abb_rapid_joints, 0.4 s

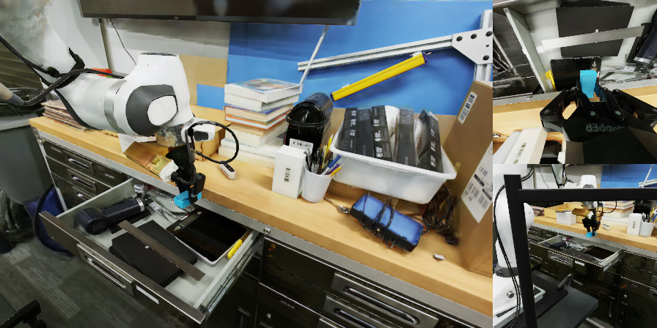R joints -8 10 10 -132 -8 150 16, 553 16 350, 10 -3 -99, 14 99 -1, 32. Camera 176 -376 732, 76 45 -47, 53 -85 5
MoveAbsJ [-8.0,10.2,9.7,-132.5,-8.1,149.7,15.7], vmax, fine, tool0;
g_MoveTo 32.0;

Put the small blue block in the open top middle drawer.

MoveAbsJ [-8.6,19.4,9.6,-131.0,-9.5,157.2,7.0], vmax, fine, tool0;
g_MoveTo 0.4;
